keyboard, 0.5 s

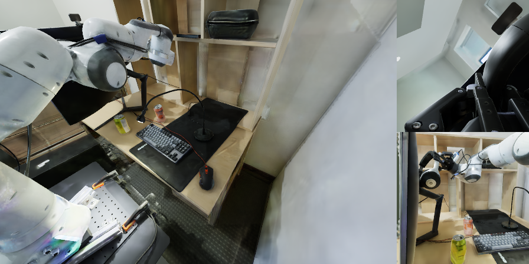R -472 41 849, -92 -37 -9, -34 69 63, 15. Camera 554, 0 65 76, 100 0 0

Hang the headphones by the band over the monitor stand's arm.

> a7 f6 i3 e2 x15
